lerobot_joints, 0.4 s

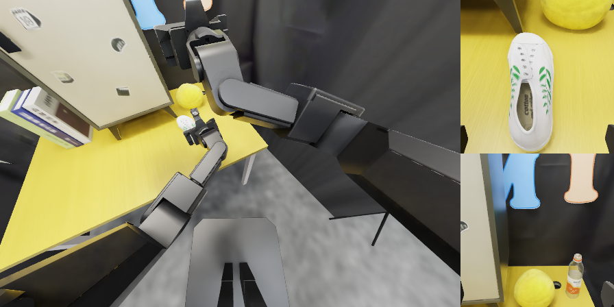R joints -62 2 72 -102 -26 -59 44, 622 118 487, 91 41 -1, 41 -91 0, 100. L joints 21 0 -33 78 1 65 -41, 633 173 143, 74 47 -48, 54 -84 1, 99. Torso joints 40. Base. Camera 220 26 601, 51 0 -86, -2 -100 -1
{"right_j1.pos": -62.4, "right_j2.pos": 2.1, "right_j3.pos": 72.1, "right_j4.pos": -102.1, "right_j5.pos": -25.6, "right_j6.pos": -59.4, "right_j7.pos": 43.7, "right_grip.pos": 100, "left_j1.pos": 21.0, "left_j2.pos": -0.4, "left_j3.pos": -33.3, "left_j4.pos": 78.1, "left_j5.pos": 1.1, "left_j6.pos": 64.9, "left_j7.pos": -40.7, "left_grip.pos": 99, "t1.pos": 40.0, "forward.pos": 0.0, "left.pos": 0.0, "turn_left.pos": 0.0}

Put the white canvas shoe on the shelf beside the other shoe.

{"right_j1.pos": -62.4, "right_j2.pos": 2.1, "right_j3.pos": 72.1, "right_j4.pos": -102.1, "right_j5.pos": -25.6, "right_j6.pos": -59.4, "right_j7.pos": 43.7, "right_grip.pos": 99, "left_j1.pos": 20.6, "left_j2.pos": 2.2, "left_j3.pos": -27.1, "left_j4.pos": 68.4, "left_j5.pos": 12.4, "left_j6.pos": 58.2, "left_j7.pos": -23.0, "left_grip.pos": 99, "t1.pos": 40.0, "forward.pos": 0.0, "left.pos": 0.1, "turn_left.pos": 0.0}
